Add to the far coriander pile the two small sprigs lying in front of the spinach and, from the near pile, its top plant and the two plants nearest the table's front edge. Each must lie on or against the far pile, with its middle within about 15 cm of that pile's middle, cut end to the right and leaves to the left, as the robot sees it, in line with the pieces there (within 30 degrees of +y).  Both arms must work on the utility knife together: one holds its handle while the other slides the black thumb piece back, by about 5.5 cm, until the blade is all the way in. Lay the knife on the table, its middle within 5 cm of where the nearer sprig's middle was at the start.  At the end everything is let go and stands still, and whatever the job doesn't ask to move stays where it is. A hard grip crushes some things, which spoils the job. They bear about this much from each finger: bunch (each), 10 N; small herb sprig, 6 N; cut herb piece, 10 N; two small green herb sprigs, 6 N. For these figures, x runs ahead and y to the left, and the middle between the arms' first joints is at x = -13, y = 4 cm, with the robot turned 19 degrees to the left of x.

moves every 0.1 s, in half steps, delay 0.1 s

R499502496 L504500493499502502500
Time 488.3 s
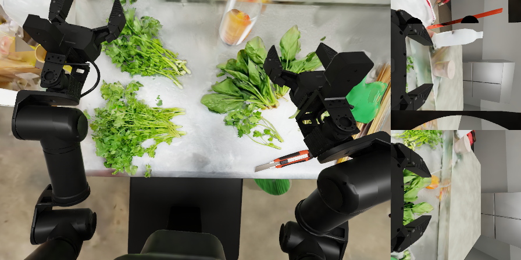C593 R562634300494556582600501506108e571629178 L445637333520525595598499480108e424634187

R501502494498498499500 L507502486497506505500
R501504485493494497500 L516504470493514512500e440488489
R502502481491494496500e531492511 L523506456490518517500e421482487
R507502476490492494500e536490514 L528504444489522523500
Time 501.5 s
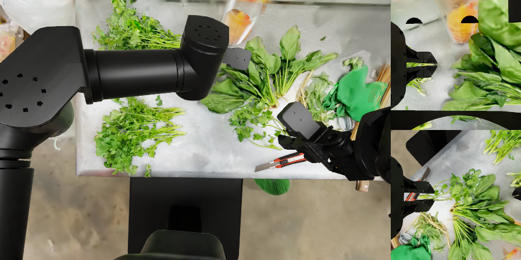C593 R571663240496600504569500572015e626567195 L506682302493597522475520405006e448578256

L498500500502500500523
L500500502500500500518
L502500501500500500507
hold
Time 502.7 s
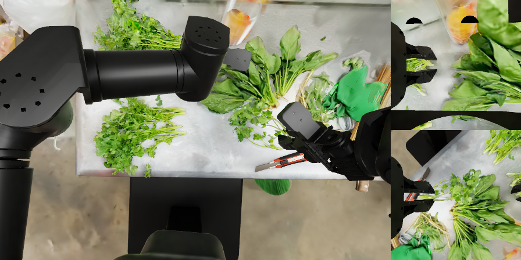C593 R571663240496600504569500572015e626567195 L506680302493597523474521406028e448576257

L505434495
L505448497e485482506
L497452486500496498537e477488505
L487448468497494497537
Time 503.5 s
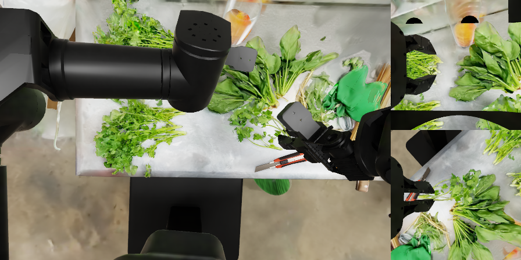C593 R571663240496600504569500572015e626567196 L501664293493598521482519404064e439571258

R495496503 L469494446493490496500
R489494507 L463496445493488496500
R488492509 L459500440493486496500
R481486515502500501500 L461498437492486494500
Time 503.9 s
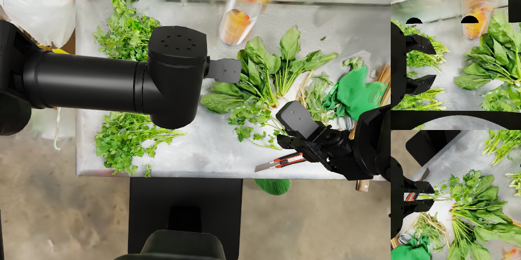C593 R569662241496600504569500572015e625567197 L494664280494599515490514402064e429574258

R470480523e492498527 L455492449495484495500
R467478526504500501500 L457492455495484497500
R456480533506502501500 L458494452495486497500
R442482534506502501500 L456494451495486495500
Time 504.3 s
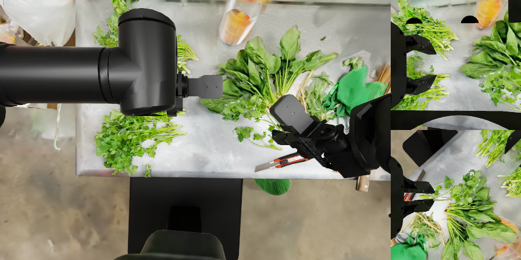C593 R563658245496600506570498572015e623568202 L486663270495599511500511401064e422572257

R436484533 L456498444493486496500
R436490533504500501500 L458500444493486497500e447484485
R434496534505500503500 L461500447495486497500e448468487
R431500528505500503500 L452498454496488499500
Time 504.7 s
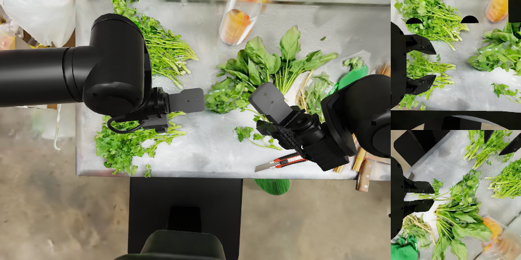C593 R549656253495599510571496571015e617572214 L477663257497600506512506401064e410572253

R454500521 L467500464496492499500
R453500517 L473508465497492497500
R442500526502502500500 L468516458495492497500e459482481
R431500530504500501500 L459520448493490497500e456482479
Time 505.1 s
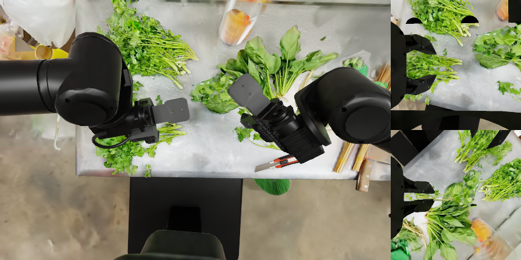C593 R538656258495599513571495570015e610575222 L471664249499600502518502402064e402570250

R453500519 L470512468498494500500
R453500519502500501500 L480516474498496500500
R442500526504502501500 L485520479498496499500
R431500528 L480526476
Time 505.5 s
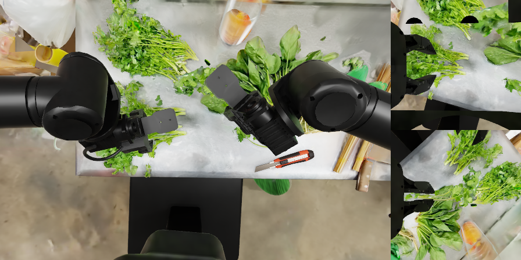C593 R527656263494599516572493569015e602577230 L466668244500600502522502402064e396569247

R453500519 L489516480
R454500521504500501500 L495506489e498490500
R443500528 Le500484502
R431500528504500501500
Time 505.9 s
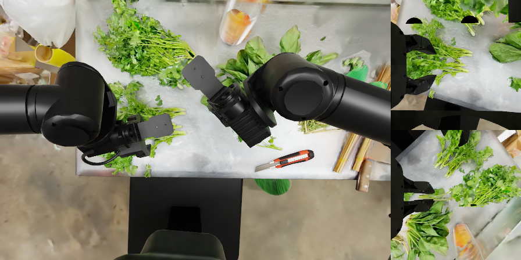C593 R516656268493598518572492569015e594578236 L464670241500600501522501403064e395570246

R454500521
R455500519
R443500528504502501500
R431498530
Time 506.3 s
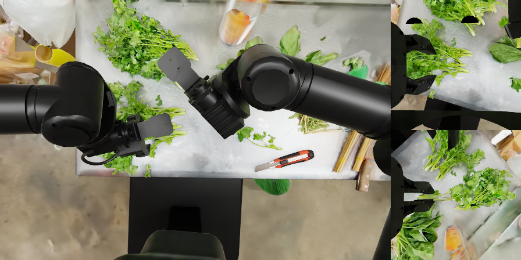C593 R505655273493598521573491568015e584579241 L464670241500600501522501402064e395569246

R455500517
R457510518504500499500
R446520525504502501500
R454518515 Le503488503
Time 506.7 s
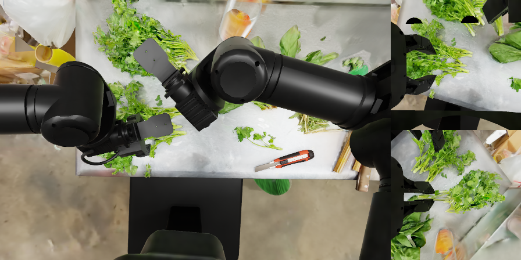C593 R496657277493597523573489567015e575580245 L465670241500600501522501402064e395569246

R471532509 Le503486503
R476548510502500500500
R484562500
R493562496
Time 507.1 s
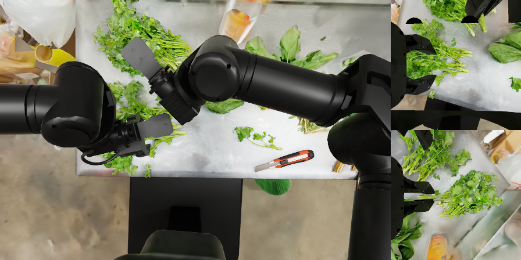C593 R489665281492596525573488567015e568584245 L465670241500600501522501402064e395568247

R501542494
R501534494
R498534499
R499536494
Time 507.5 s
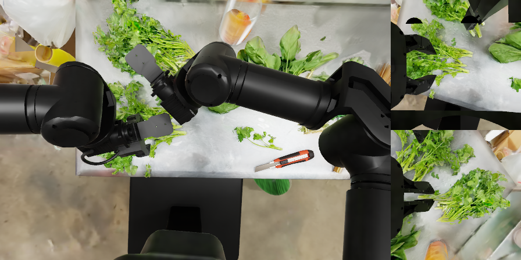C593 R489673280492597525573489567015e567587244 L464670241500600501522501402064e395568247

R499528496
R499524496
R499520496
R499518496
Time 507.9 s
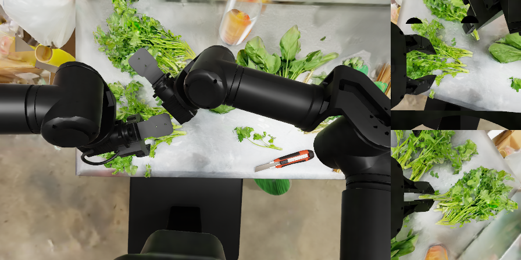C593 R489678280492597525573489567015e566589243 L464670241500600501522501402064e395567247

R499518496
R499518496
R499518496
R499510496
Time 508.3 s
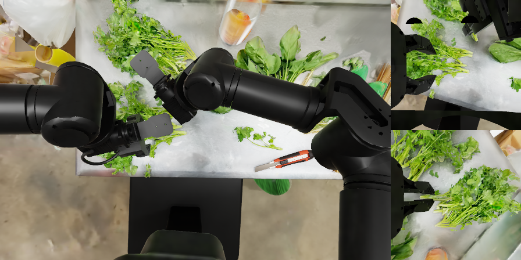C593 R489681280492597525573489567015e565590243 L464670241500600501522501402064e395567247

R499504496
hold
hold
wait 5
R500500500500500500524 L500512500500498500462
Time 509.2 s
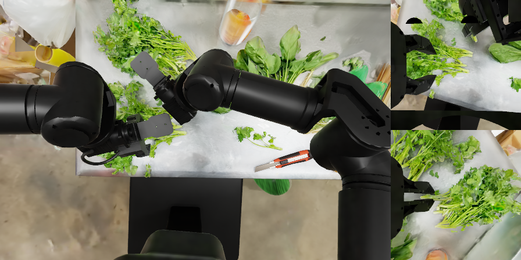C593 R489681280492597524573489567015e565591243 L464670241500600501522501402064e395568247

R500500500500500500524 L500522500500498500462
R500500500500500500518 L497542497498500500470
R500500500500500500507 L500556498498500500488
R500488500 L499554494
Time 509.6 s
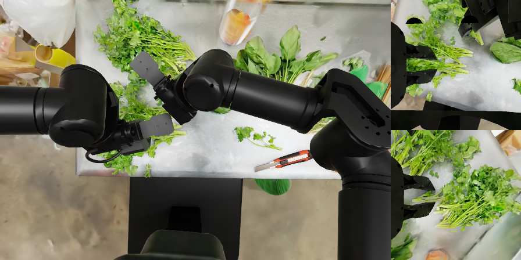C593 R489681280492597524573489567038e566590243 L465677242500600501522501402027e396571247

R501476498 L497546495
R505450497 L497534497
R509432496 L497526497
R504444501 L498518499
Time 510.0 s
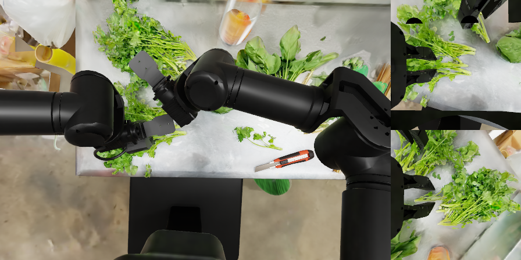C593 R490675278493597524573489567038e567589243 L465684241500600501522501402027e397575247

R519452494500498500527 L498510499500500500483
R536448479498498499527 L498504499500500500483
R528458489500498498520 L498502499498498500488
R537480483498496499508
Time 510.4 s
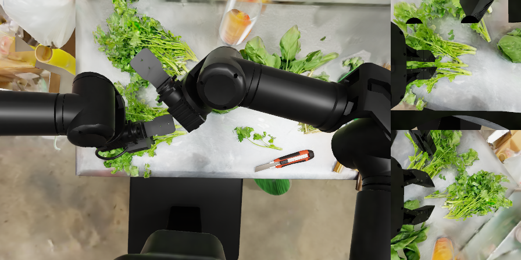C593 R494665275493597523573489568060e573585243 L465685241500600501522501402013e397576246

R554492469496494499500
R564496467495496497500
R561496463493496497500
R564498465493494497500
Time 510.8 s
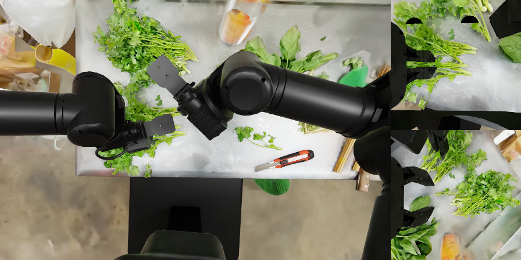C593 R506663268494598518570491571065e583583240 L465686241500600500523500403012e397576246

R566500464493494497500e552502469
R540500476e532506478
R539500475496498499500 L500496500
R554498467496496499500 L500492500
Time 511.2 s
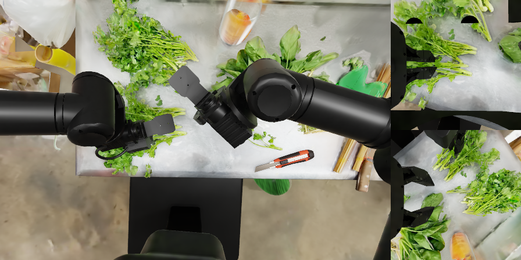C593 R516663262495599515568493573065e592583235 L465685241500600499523499403012e397576246

R566500464493494497500 L500488502
R540500478495496497500 L501490504
R540498478498498499500 L501484504
R554498467496496499500 L500476502
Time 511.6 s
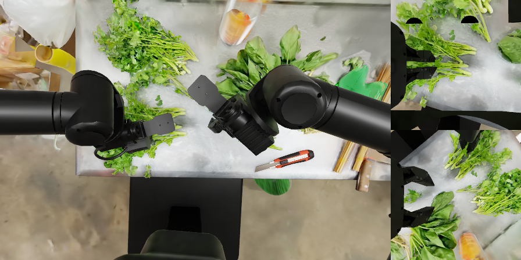C593 R525663257496599511566494575065e599582231 L465684241500600499523499403012e397575246

R568500464493494497500 L501472504502502501500
R540498478 L501482504
R540498478497498497500 L503478503
R554498469495496497500 L502468500501502504500
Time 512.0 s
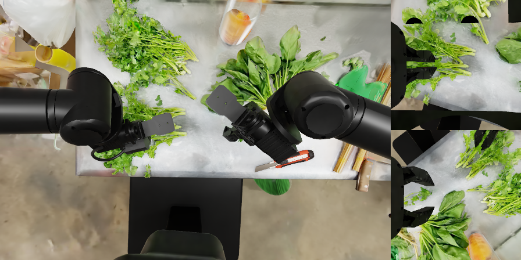C593 R536663251497600507563496577065e607579224 L464679241499600499523499403012e397572247

R565500462493496497500 L501462504501502506500
R542498478 L503476505
R540508478498496499500 L502472508501502504500
R547514473496496499500 L500462502499500506500
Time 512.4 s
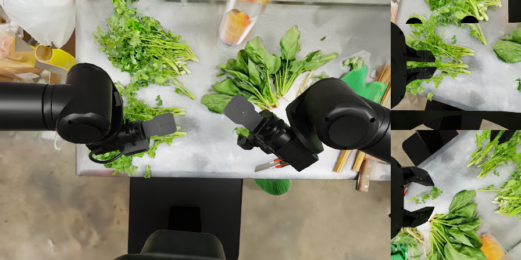C593 R546664245498600504561498579065e613577218 L464673240495600498523499403012e399569249

R551516470495498497500 L502462508501500506500
R538512477497498497500 L500470508501502506500
R527514482e514484482 L499476506
R522516487498498500500e511484487 L499480504501502504500
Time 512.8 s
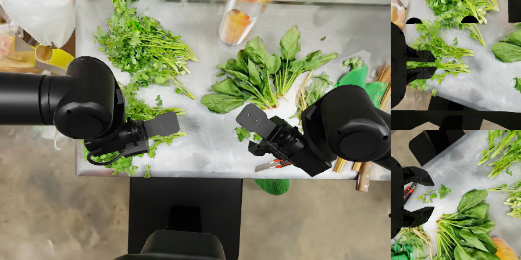C593 R554667240499600501560500580065e617576212 L465666241492600498523500403012e401564251

R521514491 L499484502
R515510494 L499488504501500504500
R512510491 L499488502
R511510493500498498500 L499490502
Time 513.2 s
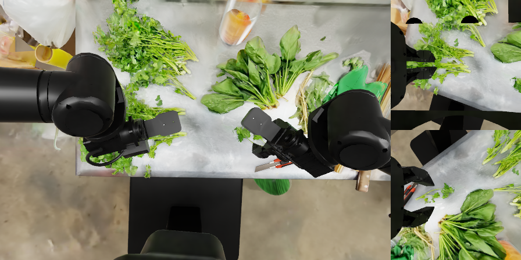C593 R557670238499600501560500580065e618575210 L464663241490599497523500403012e403561251

R507506496 L499494502e509480504
R503502497 L498490500500502502500e514476507
Re501486506 L499486502501502504500
Re501484506 L500490500
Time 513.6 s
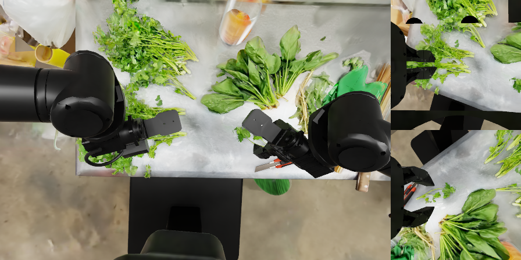C593 R558671237500600500559500581065e619575209 L464661241489599497523500403012e403558252

R502498501 L499498504
hold
hold
hold
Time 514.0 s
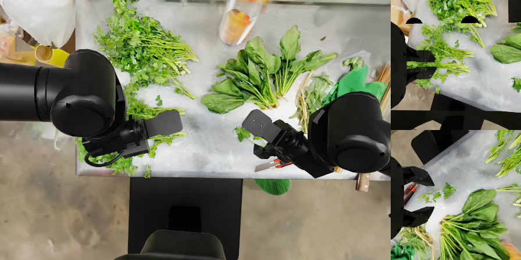C593 R558670238500600500559500581065e619573210 L464661241489599497523500403012e404557252

hold
hold
hold
hold
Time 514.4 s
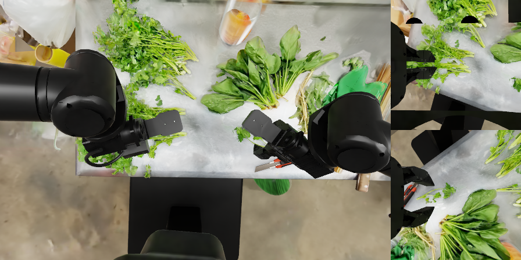C593 R558670238500600500559500581065e619573210 L464661241488599497523500403012e405557252

R501506498500498500471 L502498508500504502500
R501514494500494500471 L506494515502506501500
R501528487498490500478 L516488533507510503500
R502538483498488500492 L519484549507516503500
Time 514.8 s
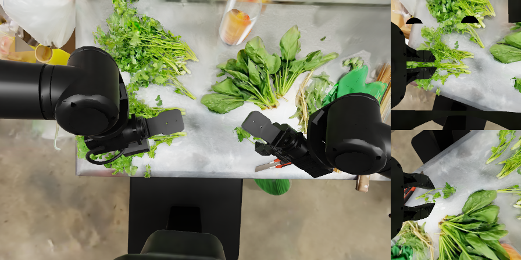C593 R558673238500600501556500583038e619574210 L465660244486599500518503402012e408556254

R501536485498492500500 L527482562509518502500
R497532488 L530482567511520504500e548470513
R499526494 L527486555509518504500e548464512
R501524496 L522486559509516504500
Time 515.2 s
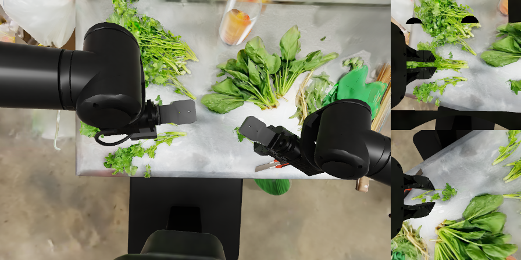C593 R558679236499600500553500585037e618576209 L470657257484598509504509401012e416553256

R500524498e494502510 L523490563509518504500
R499526496e494502510 L531490565509518504500
R502522500 L532494560507518504500e546468504
R500518500 L530496561507518503500e548454501
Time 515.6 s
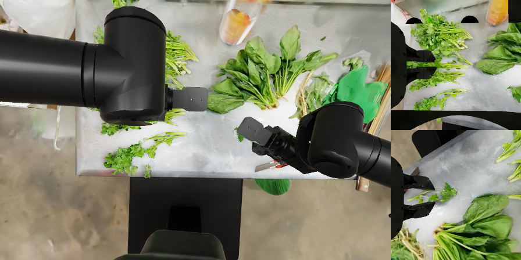C593 R558684236499600500553500585037e618577210 L476655270483597517490515402012e424550258

R500516498 L524496568509518504500
R499510496500500498479 L524500566510518506500
R500504498500500498479 L527502564509518504500
R500502498500498500485 L525502564507518504500
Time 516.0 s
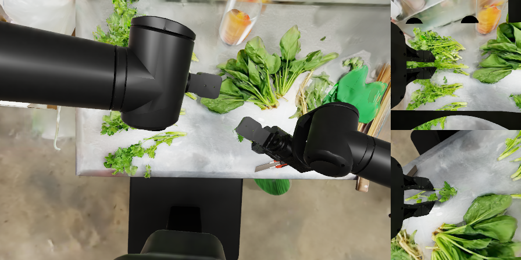C593 R558686236500600500553500585022e617578210 L482655284483595526476522405012e433544258

R501502498500500500494 L523502564507516504500
L525502566509516504500
L523502564509516504500
L523512563507516504500e520526506
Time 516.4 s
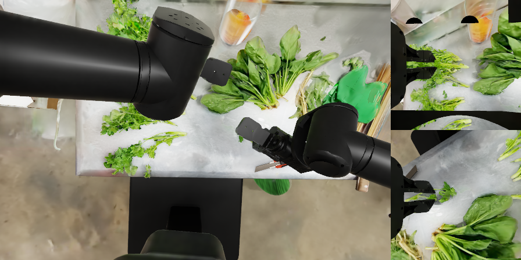C593 R558686236500600500553500585018e617578210 L487655297484593533465526410012e439542258

L523522563507516504500e514542507
L517524529502508501500
R500494500 L510532516500506502500
R500488502 L510544518502506501500
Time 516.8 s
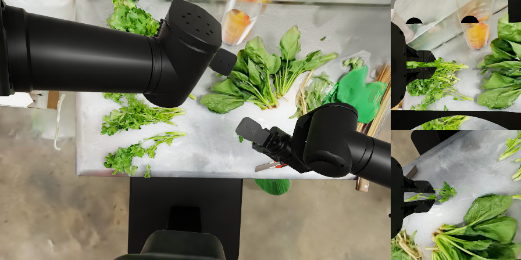C593 R558686235500600500553500585018e617578210 L491659308485591540455530416012e443549258

R500474502 L504558509e499564506
R501464504 L502562501e493572506
R499456506502498501500 L500560490
R499450506 L501550494
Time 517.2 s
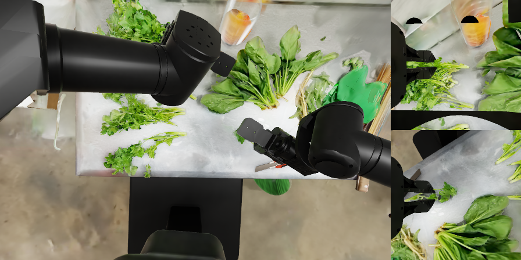C593 R558680235499600500553500585018e618575209 L491670310485590541454530417012e444558259

R501448506503500503500 L503528497
R502454508 L501512496e488524501
R501460506505500503500 Le484522500
R499474506 L500506492
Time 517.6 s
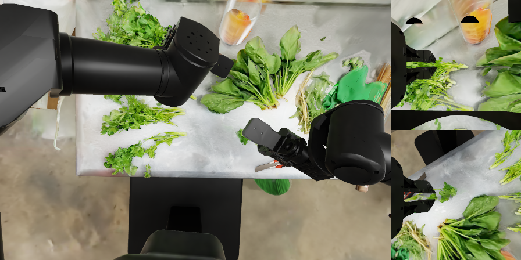C593 R558671235497600501553500585018e620571208 L491673310485590541454530417012e444563259

R500478502 L503504493
R500480502e504480499 L501502496
R501480504e506478499
R501482504502500501500 Le485518499
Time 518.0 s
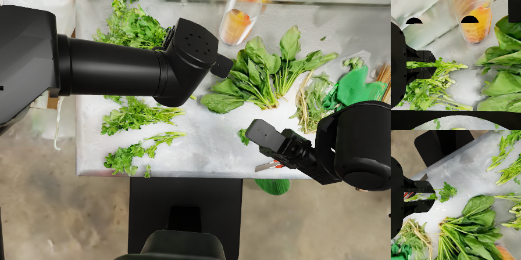C593 R558667235497600502553500585018e621568207 L492674309485590540454530416012e443565259

R501484504 Le484522500
R500484502 L501504494
R500484502
R501490504
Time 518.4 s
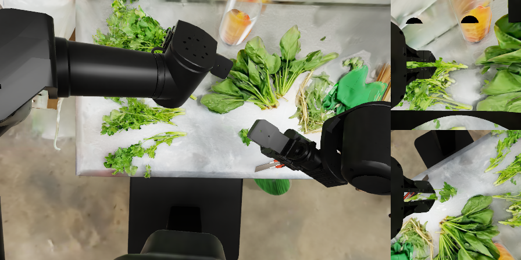C593 R558664235496600502553500585018e622567206 L492674309485590540454530416012e441566259

R501494504
hold
hold
hold
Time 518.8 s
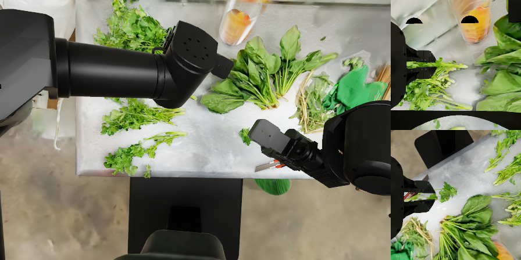C593 R558664235496600503553500585018e622566206 L492674309485590540454530416012e441567259

hold
hold
hold
hold
L500500500500502500524
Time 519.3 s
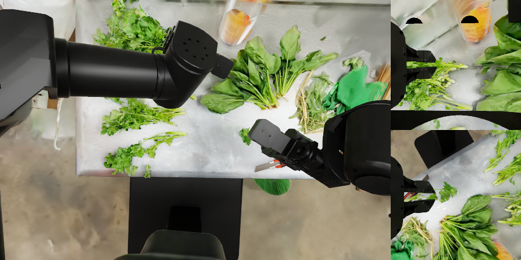C593 R558663236496600503553500585018e622566206 L492674309485590540454530416012e441567259

L500500500500502500524
L500500500500500500518
L498500500500500500506
hold
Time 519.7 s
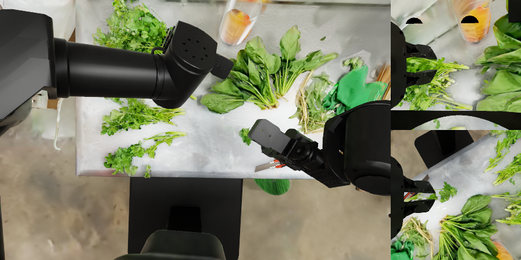C593 R558663236496600503553500585018e622566206 L492674309486590540454530417034e441567259

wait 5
L502488500
L503476497
L505454487498498500500
L509438475498496499500
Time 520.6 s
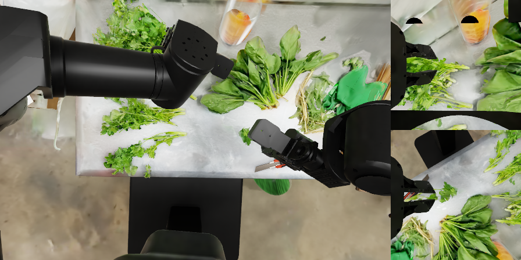C593 R558663236496600503553500585018e622566206 L491669308485591539454529416034e440564259

L509454486e486488501
L500476465497490495536e477510499
L493488436490482492536
L501488444492488492527
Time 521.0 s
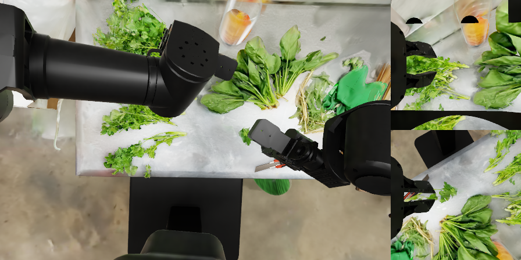C593 R558663236496600503553500585018e622566206 L491662300485592535461527412061e436563259

L498494447492486492510
L491502432490480492500
Re501488498 L493504424490480490500
Re501488498 L499502453492490494500
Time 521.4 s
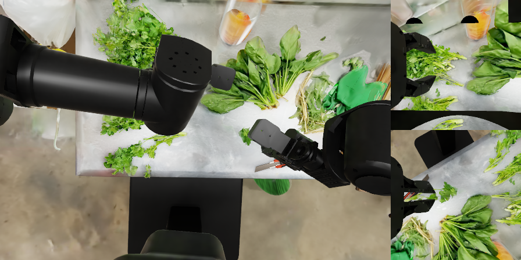C593 R558663236496600503553500585018e622566206 L489662288486595528474524406070e432567259

R497498503500500502500 L497502453492488494500
R489496507 L492502438492482492500
R487494507500502502500 L489494435491478490500
R491494506 L493492461494484493500
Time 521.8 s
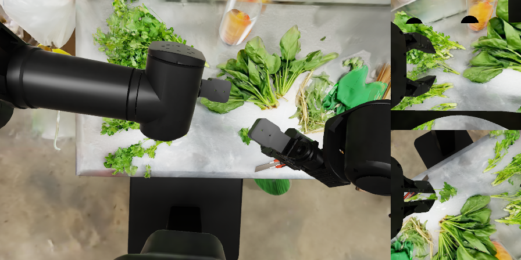C593 R557663236495600503553500585018e622565207 L487663275488597521484519403070e429568259

R484488512502502501500 L493494463494484493500
R474482520503502503500 L489498443492480492500e474508496
R469480526503502505500 L485502436490478492500
R482488519 L494502466495486495500
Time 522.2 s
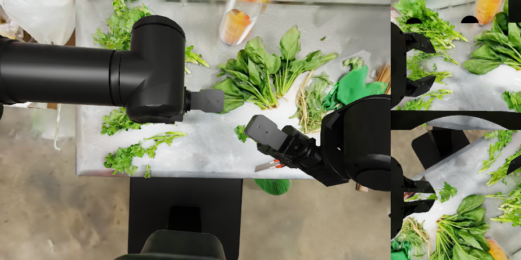C593 R552659239493600504554500584018e620565210 L485662264491599514498514401070e424568258

R473488525502504501500 L494504464495486495500
R457482535505506503500 L490502441492482492500e467470497
R448480543505504505500 L482504432490480492500e457466493
R469490526 L484502465495490497500
